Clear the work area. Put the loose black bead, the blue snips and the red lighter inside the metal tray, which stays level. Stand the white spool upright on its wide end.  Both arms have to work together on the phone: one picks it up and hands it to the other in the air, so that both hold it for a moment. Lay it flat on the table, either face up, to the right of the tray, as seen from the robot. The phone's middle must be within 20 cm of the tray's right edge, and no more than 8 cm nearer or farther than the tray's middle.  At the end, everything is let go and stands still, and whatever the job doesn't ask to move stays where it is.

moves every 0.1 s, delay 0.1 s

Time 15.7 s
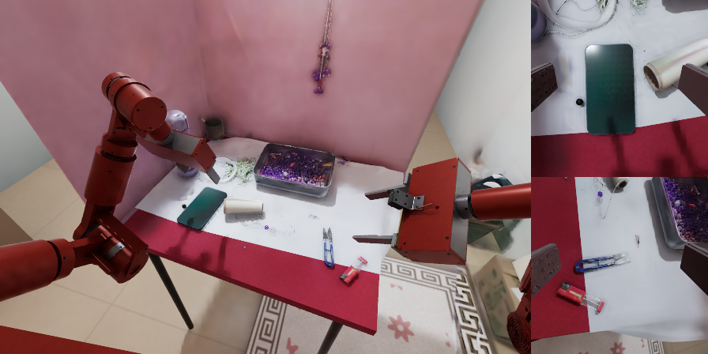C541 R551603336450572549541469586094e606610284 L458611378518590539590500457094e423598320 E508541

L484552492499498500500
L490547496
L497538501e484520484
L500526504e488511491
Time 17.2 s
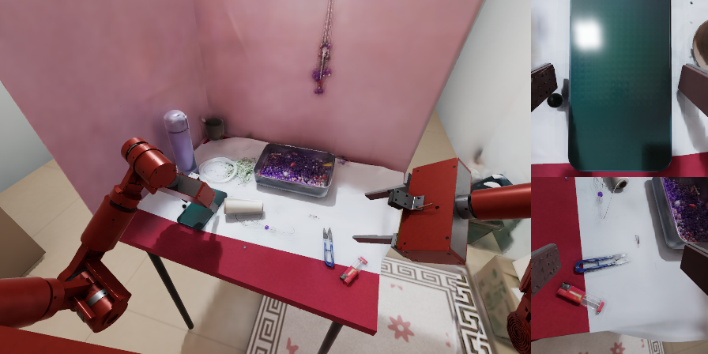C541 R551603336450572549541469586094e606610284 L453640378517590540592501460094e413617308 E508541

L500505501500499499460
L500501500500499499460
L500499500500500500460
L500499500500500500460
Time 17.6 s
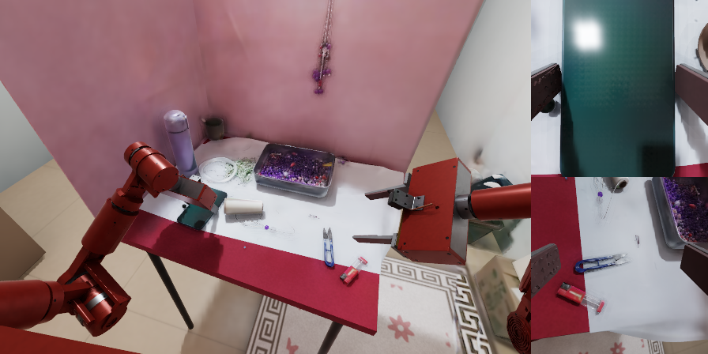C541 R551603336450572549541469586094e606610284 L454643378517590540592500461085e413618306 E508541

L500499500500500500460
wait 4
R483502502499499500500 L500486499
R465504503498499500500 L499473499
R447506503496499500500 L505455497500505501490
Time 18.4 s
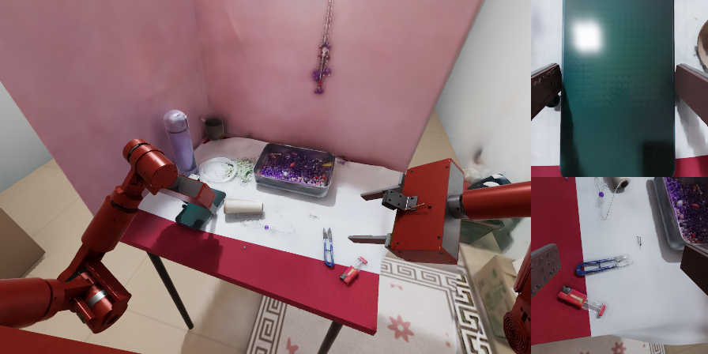C541 R547604337451572548540470586094e603610284 L453640378516591539592501461085e414616308 E508541

R437506505495499499500 L513441493500509502490
R451514507497499499500 L527452487501519504490
R468522510e478509491 L539468482500528506490
R484523509e488512489 L543485480500531506490
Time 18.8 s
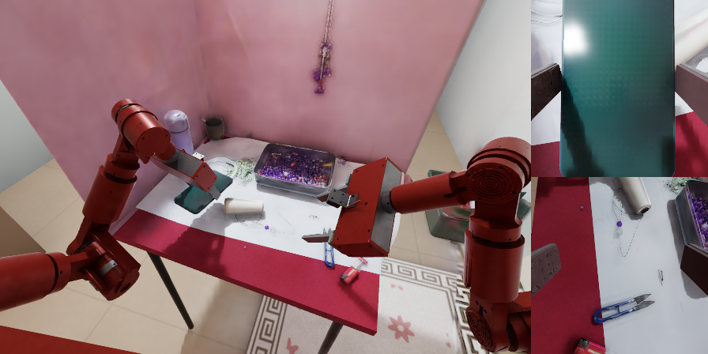C541 R525609340451575544539474588094e590609286 L461621373520591536582505443085e419605317 E508541

R491518506 L543494481501531504490e502485509
R497510503 L542500479502531504490e499488508
R500502501 L542500479503532504490
L543500479503532503490
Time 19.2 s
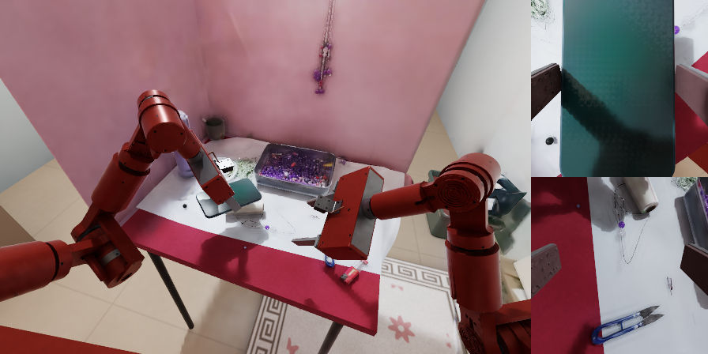C541 R522615342450575544539474588094e587612283 L479619364528592526546511412085e422598321 E508541

L543500479503531502490
L543500479504531501490
L543500479505531500490e504485507
L542500479505530499490e502484508
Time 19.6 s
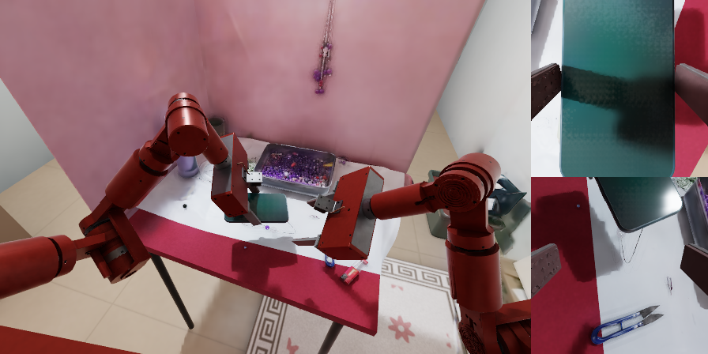C541 R522615342450575544539474588094e587612283 L495619356534592517506516402085e426595322 E508541

L541500480506529499490
L532501485505523499490
L524501488504517498490
L512500494502508499490e499493503
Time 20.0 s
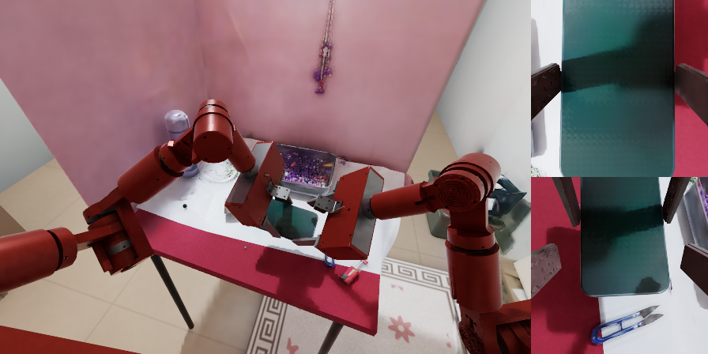C541 R522615342450575544539474588094e587612283 L512620348541591508464525410085e430589323 E508541

L504500498e497493504
hold
hold
hold
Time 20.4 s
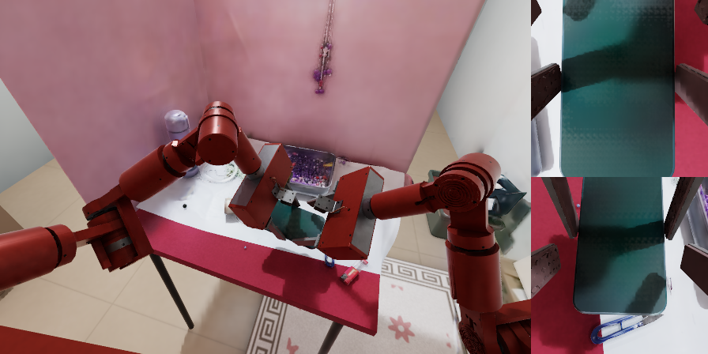C541 R522615342450575544539474588094e587612283 L514620346542590507459526412085e430588324 E508541

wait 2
R500507502500501500500
R500514504500503501500
R499514503
R498511503
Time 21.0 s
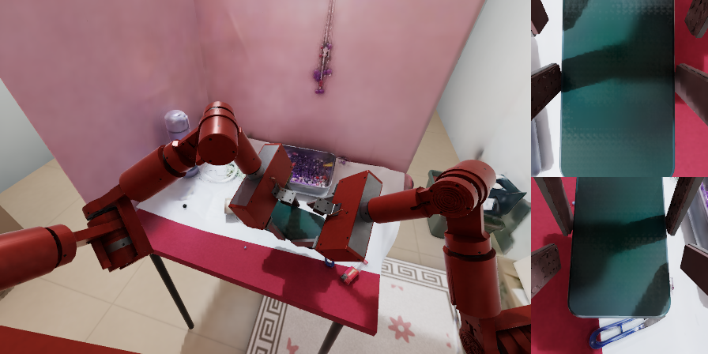C541 R522618343451574545541474587094e588614281 L514620346542590507459526412085e430588324 E508541

R499505502500500500460
R500501501500500500460
R500500500500500500460
R500500500500500500460
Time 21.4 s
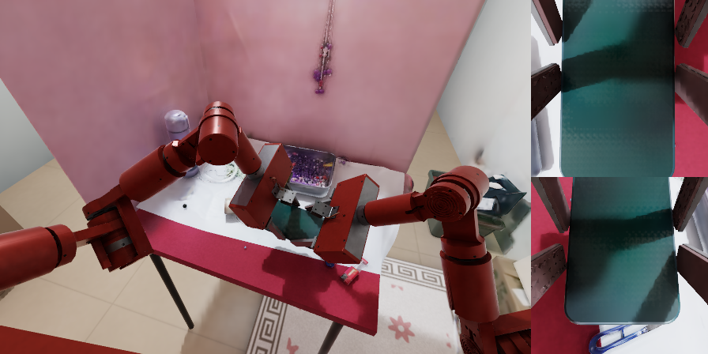C541 R521620344451574545542474587086e588616280 L514620346542590507460526412085e430588324 E508541

R500499500500500500460
hold
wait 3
L500499500500500500514
L500499500500500500510
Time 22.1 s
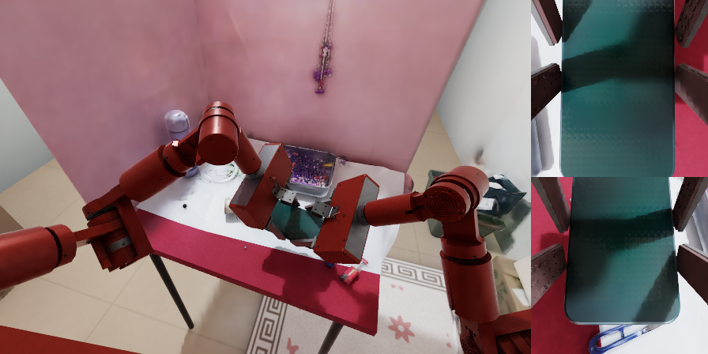C541 R521620344451574545542474587086e588616280 L514620346542590507460526412086e430588324 E508541

L500499500500500500507
hold
hold
hold
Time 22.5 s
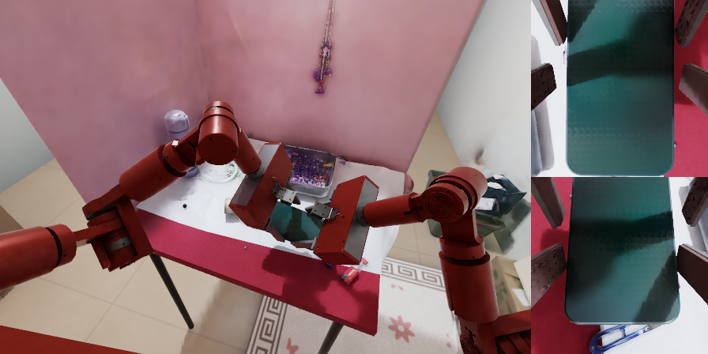C541 R522621344451575545542475587086e588616280 L514620347542590507460526412096e430587324 E508541

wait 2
L497488498
L494475496
R511497509497506500490 L479468499500500503500
R522493517494513501490 L464467503501499507500
R533494526492520502490 L450486514502498511500
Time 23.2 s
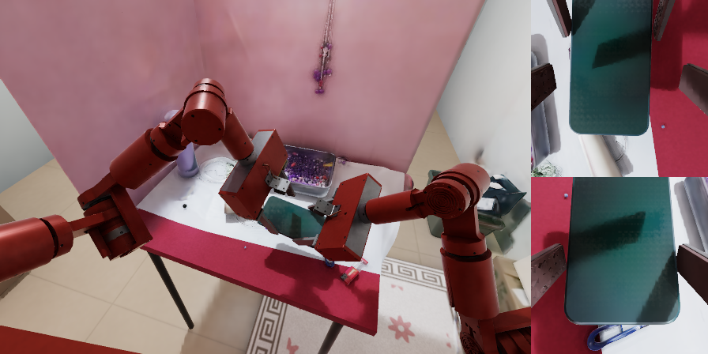C541 R525620346454576545547478585086e588614281 L508610346539592507459525412096e428582326 E508541

R540498531491525502490 L442506523502498514500
R544502533492527502490 L438515526501497515500
R544504533493527503490 L439515526502497515500
R544505534494528503490 L439514526502497515500
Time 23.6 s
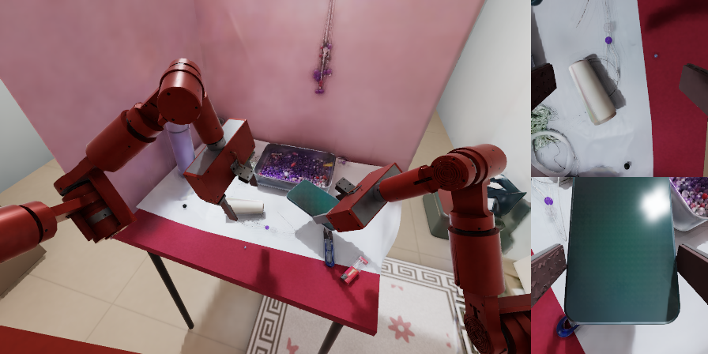C541 R542620359469581550576489565086e590610285 L484612355520597511458519411096e419577330 E508541

R543505534495528503490 L438514527502497516500e483502501
R543505535496528503490 L440514526502497515500e485505500
R542505536498528503490 L442515524502497514500
R538516534499526502490 L455511519502497511500
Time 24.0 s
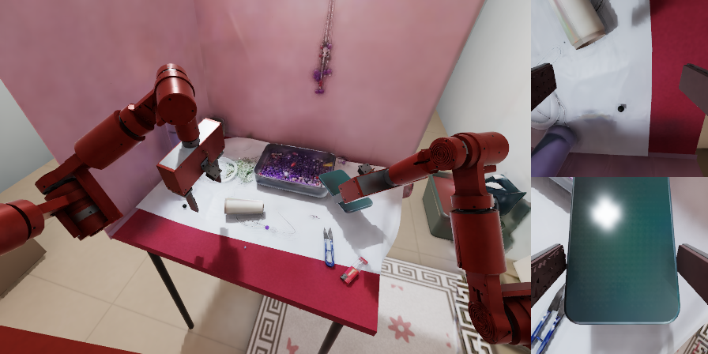C541 R558623371485583553594497533086e591606288 L462617365501599514457513411096e412577331 E508541

R534528531500523502490e494501498 L469507513501498508500
R520532519500513501490e494508493 L485503506500499504500e502507498
R506531509500504501490 L496500502e506509497
R501525504
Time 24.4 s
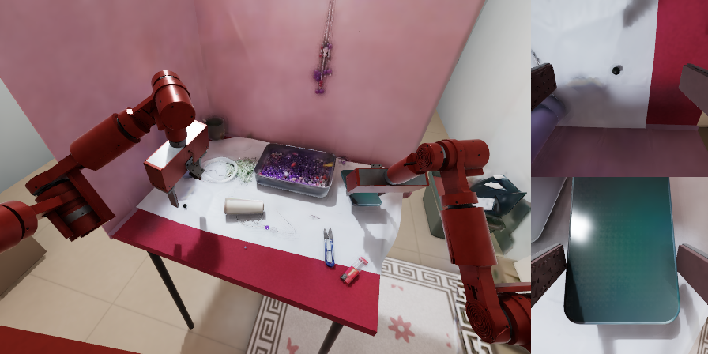C541 R572634384500583555600500501086e590606288 L447620371488598516459510409096e407578331 E508541

R501518503
R500512502
R500509501
R500505501500500499514 Le504505498
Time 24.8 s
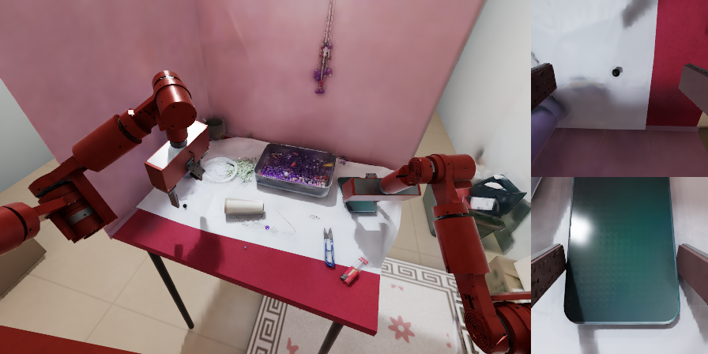C541 R572642385499583555600500501086e589609286 L448620371488598516459510409096e408579330 E508541

R500501500500500499510 Le504505498
R500500499500500500507
hold
hold
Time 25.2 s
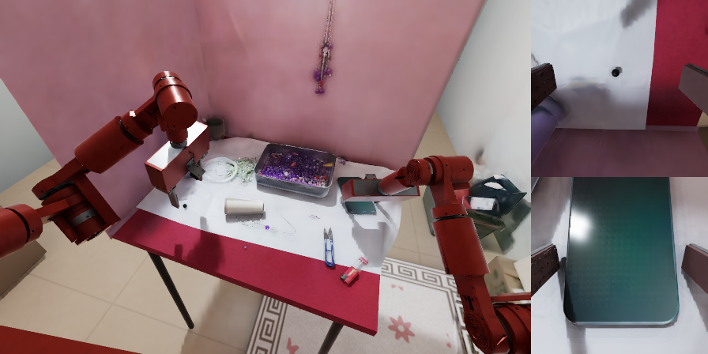C541 R572642385500583556600500501096e589609285 L448621371488598516459510409096e409580330 E508541

hold
hold
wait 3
R500489497
R500477494
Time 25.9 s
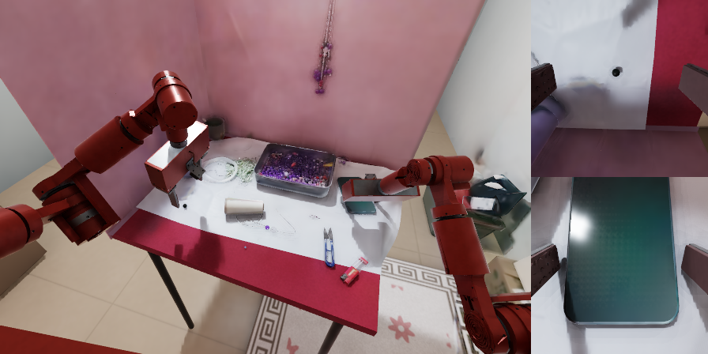C541 R572642385500583556600500501096e589609286 L448620371488598516459510409096e409580330 E508541

R496473479496505504500
R492475464492510508500
R487491453487516510460
R483506447483520512460
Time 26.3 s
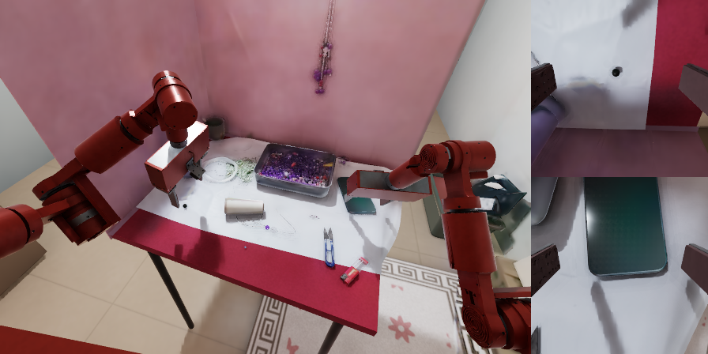C541 R570632374499588548599507489088e587607287 L448620371488598516459510409096e409580330 E508541

R481505446482521512471
R482501446482522511489
R482493446481522509494
R481485446481522508500
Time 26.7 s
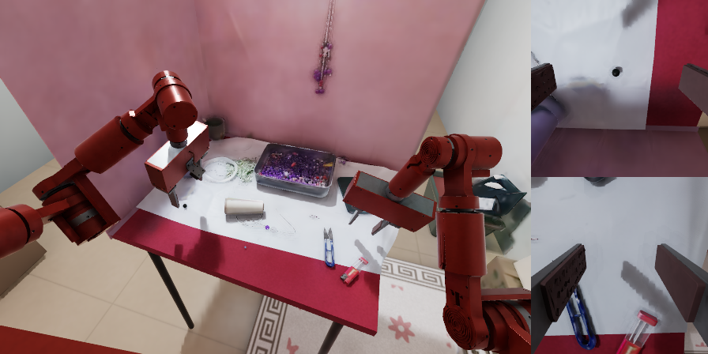C541 R563634351495597524588516454053e579606286 L448620371488598516459510409096e409580330 E508541

R481484449482521506500
R490492472490511503500e496494502
R497497494498502500500e504499502
hold
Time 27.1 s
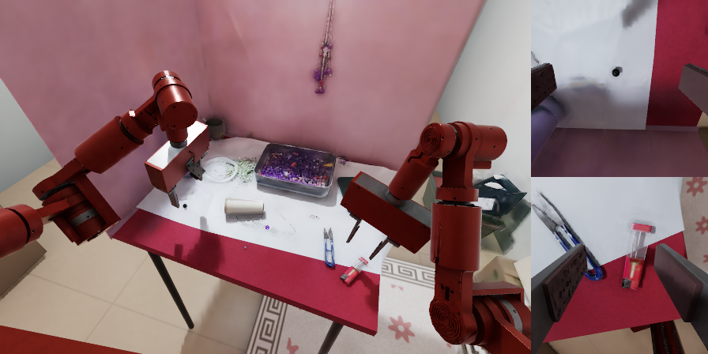C541 R556629335491599506574511433052e574602287 L448620371488598516459510409096e409580330 E508541

hold
hold
hold
R498508490497506499500
R495516480495511498500
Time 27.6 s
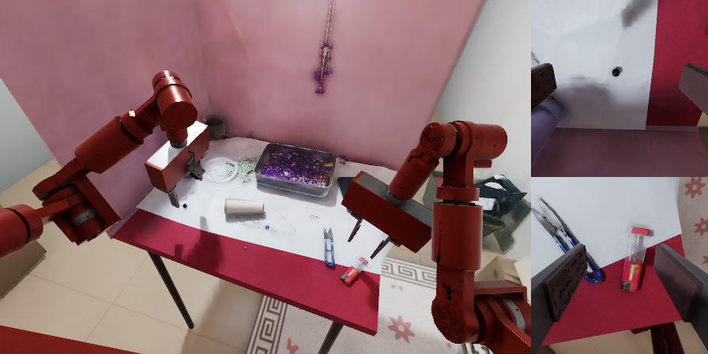C541 R557630334492599506572510432052e574603287 L448620371488598516459510409096e409580330 E508541

R495522482496508498500
R496525490497504499500
R498522496e508513492
R499518498e511511495
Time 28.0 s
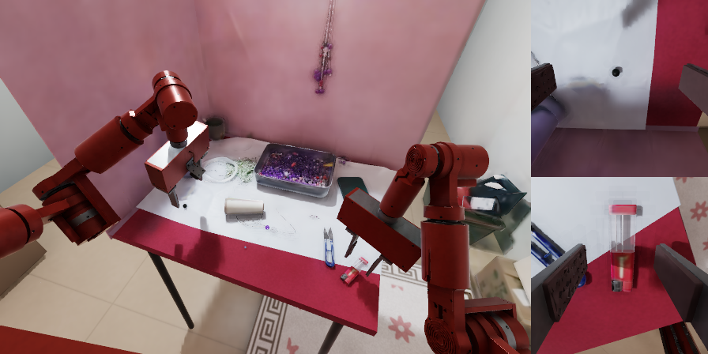C541 R555638329495600502565505424052e572608282 L448620371488598516459510409096e409580330 E508541

R501514500
R500510500
R500504500500500500460
R500501500500500500460
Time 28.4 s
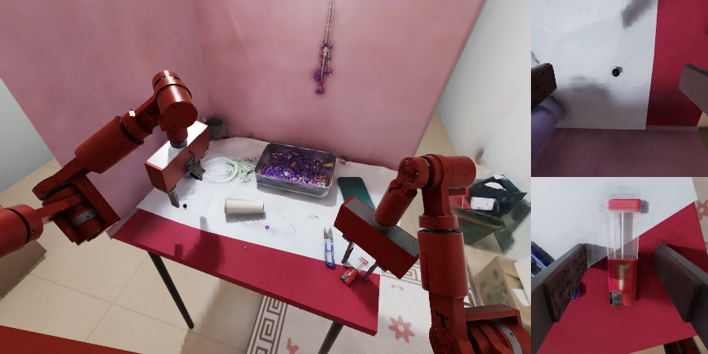C541 R554644329495600502565505424044e574611280 L448620371488598516459510409096e409580330 E508541

R500500500500500500464
R500500500500500500479
R500500500500500500480
R500499500500500500480
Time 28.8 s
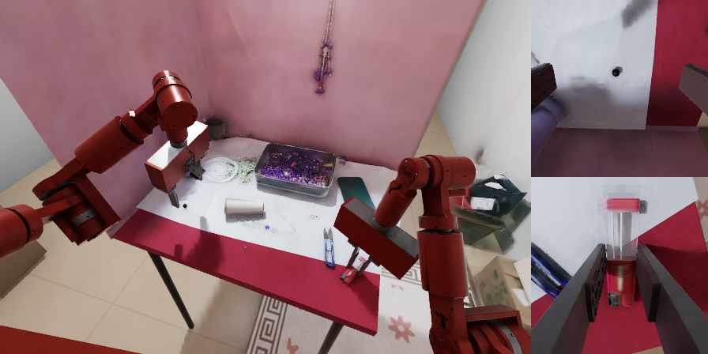C541 R554644329494600502565505424022e574611281 L448620371488598516459510409096e409580330 E508541

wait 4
R500487500
R500474500
R495468523507503503490
R491467544513505507490
R488475557516505509490e507485513
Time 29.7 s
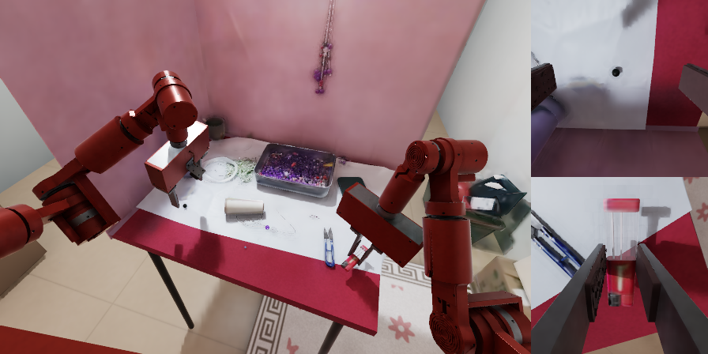C541 R554634335492599508563511423022e574606284 L448620371488598516459510409096e409580330 E508541

R486484564518506510490e509492508
R486489566518506510490
R485490565518506511490
R485490564518505512490
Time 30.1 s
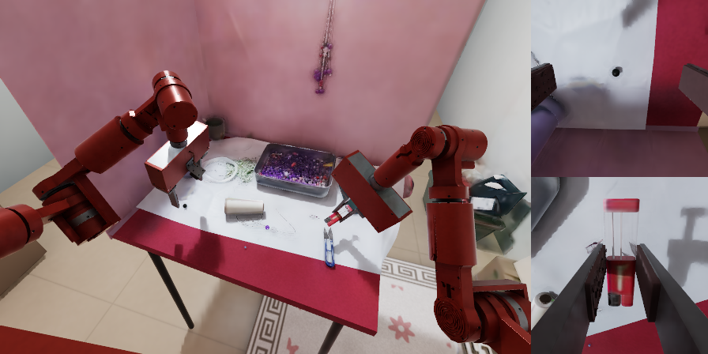C541 R548628358481593531554536424022e575602288 L448620371488598516459510409096e409580330 E508541

R484490564517505512490
R485491561516505511490e507497504
R485492557515504511490e509496504
R488498551513504510490
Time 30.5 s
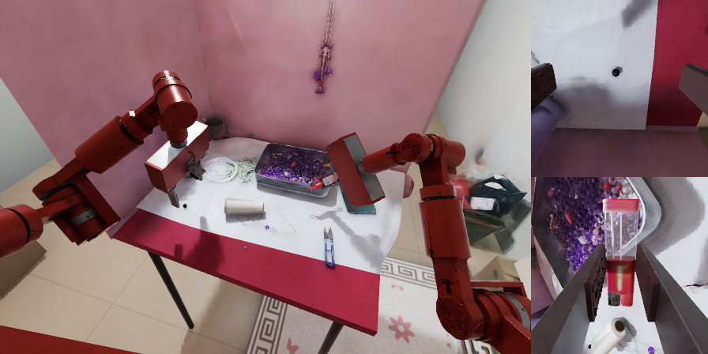C541 R541624386469577555539563434022e576602288 L448620371488598516459510409096e409580330 E508541

R488502545511503509490
R491513529507501505490
R494521516503501502490
R497520508
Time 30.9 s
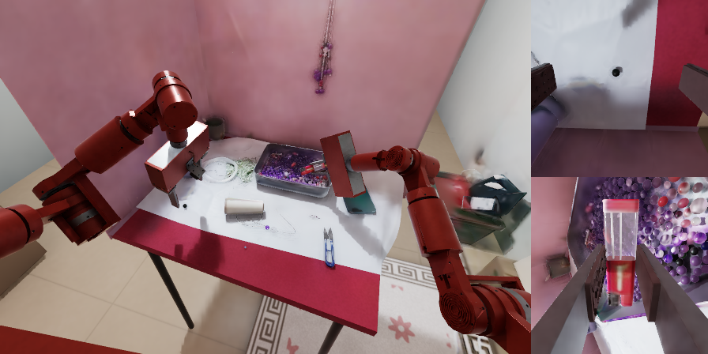C541 R537626404464563568529577444022e578600289 L448620371488598516459510409096e409580330 E508541

R498517505
R499508503500500500520
R499501500500500500520
R500499500500500500513
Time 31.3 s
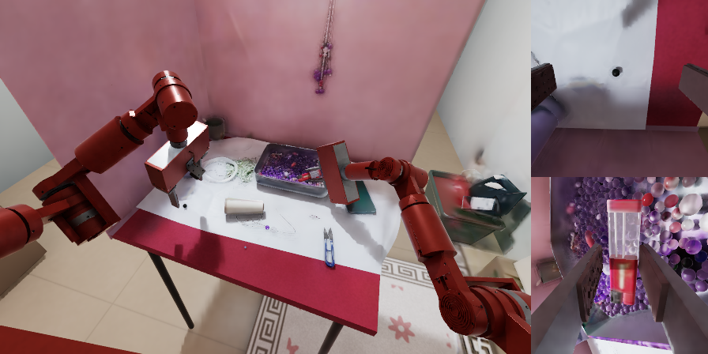C541 R536634406464563568528577443034e578601289 L448620371488598516459510409096e409580330 E508541

Re505500501
hold
hold
hold
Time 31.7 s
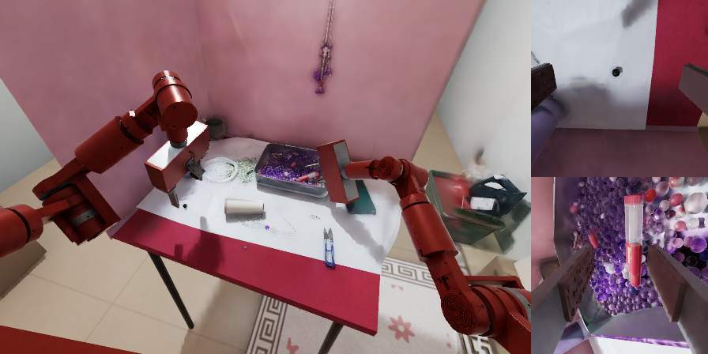C541 R536633406463563569528578443041e578601289 L448620371488598516459510409096e409580330 E508541

hold
hold
hold
hold
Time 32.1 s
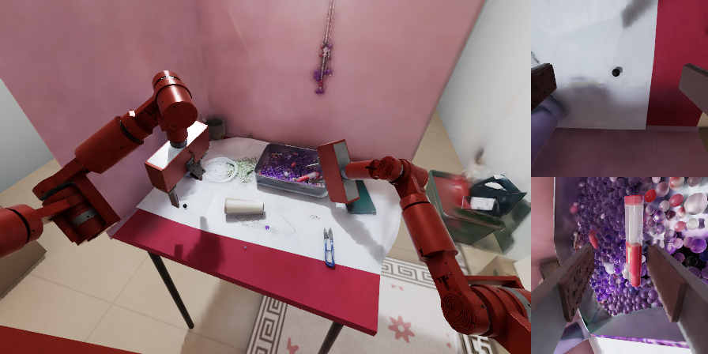C541 R536633406463563569528578443041e578601289 L448620371488598516459510409096e409580330 E508541

hold
R503487495
R505474489
R507467475500496494500
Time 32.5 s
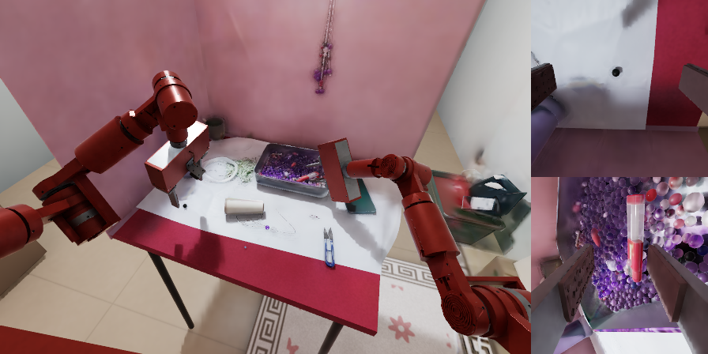C541 R536629405463563568528578443041e579601289 L448620371488598516459510409096e410580330 E508541

R507465462500493487500
R504483449499488478512
R501500439498484471512
R501509434496481470500
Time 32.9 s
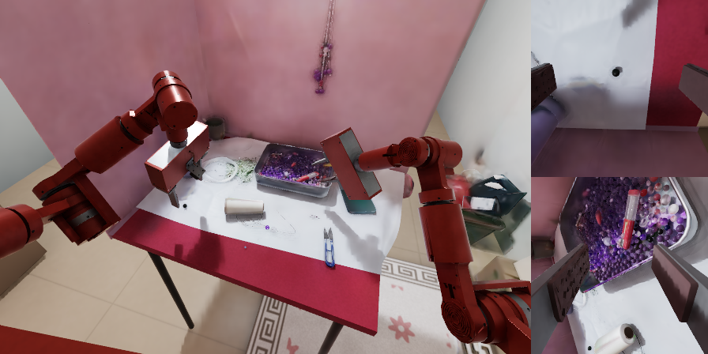C541 R539618391469569565547571447049e579604288 L448620371488598516459510409096e410580330 E508541

R501510434495480471500e507506498
R502510433494479472500e506502501
R503509433493478472500
R502511436492478474500
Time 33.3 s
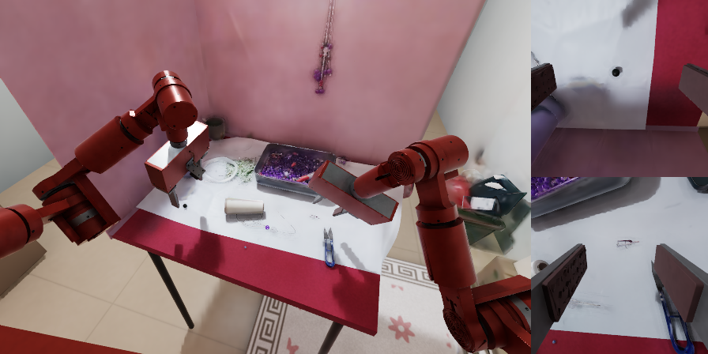C541 R540624358488586550589532466052e580606286 L448620371488598516459510409096e410580330 E508541

R502513440491479476500
R501519465493486485500
R501524490497493493500
R501516499499498497500
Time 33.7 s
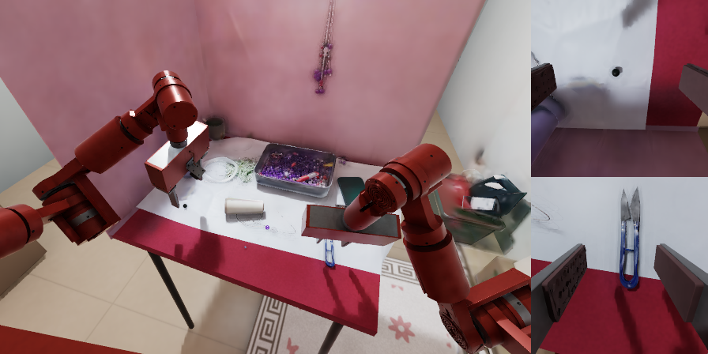C541 R539630339501592540599503489052e579607286 L448620371488598516459510409096e410580330 E508541

R500504499
R500500500
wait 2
R504508504500501500500
R507517508500502501500
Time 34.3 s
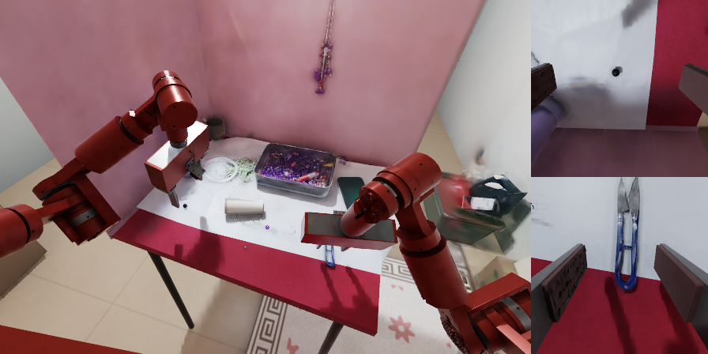C541 R540634339503592539599501490052e580609285 L448620371488598516459510409096e410580330 E508541

R506520508
R502518507
R501513505
R501510504
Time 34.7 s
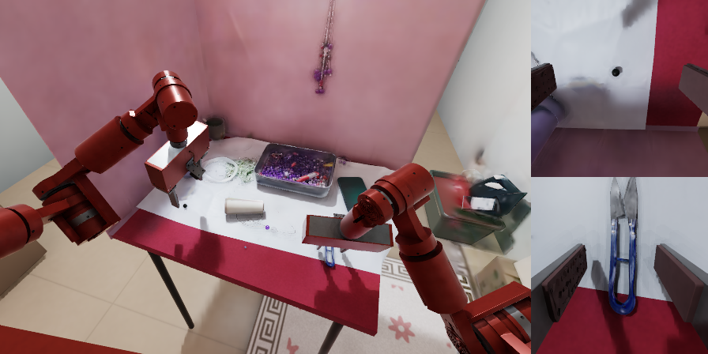C541 R541641342502592539599503488052e582612283 L448620371488598516459510409096e410580330 E508541

R500505502500500499460
R500501500500500499460
R500499500500500500464
R500500500500500500479
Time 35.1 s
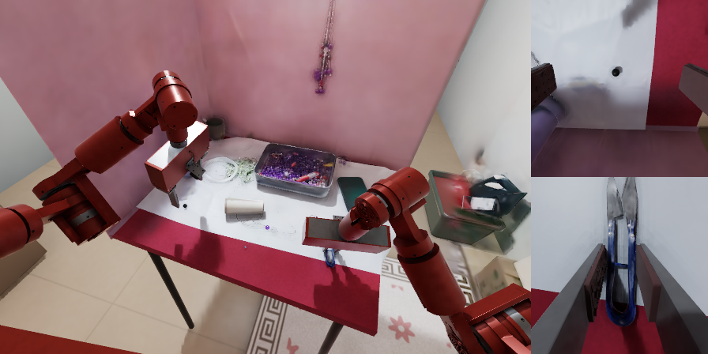C541 R542643343503592539599502488022e582613282 L448620371488598516459510409096e410580330 E508541

R500500500500500500480
R500500500500500500480
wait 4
R500487498
R500474496
R501466518505505505490
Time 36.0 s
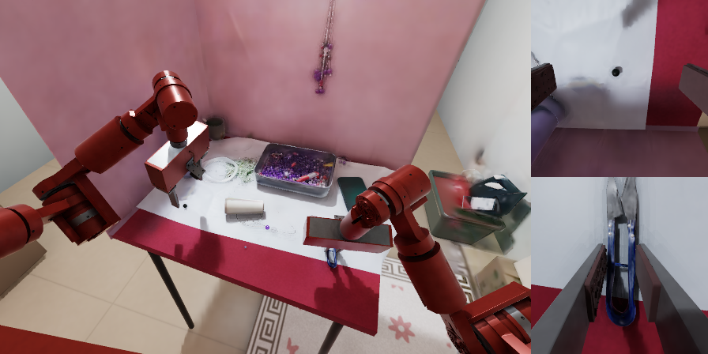C541 R543642342504592538599501487022e582612283 L448620371488598516459510409096e410580330 E508541

R503463539509509510490
R504471554511512513490
R505480563512514515490
R502486565512515516490
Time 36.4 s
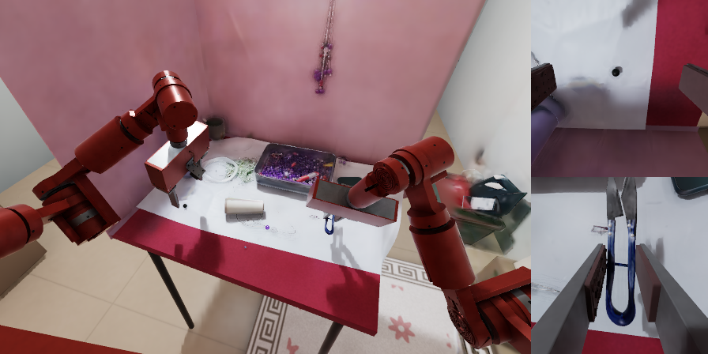C541 R542628357497587549596516478022e582606287 L448620371488598516459510409096e410580330 E508541

R499489566512515517490e493495501
R495492565511514518490e490493502
R492494563510513518490
R492498557508511516490
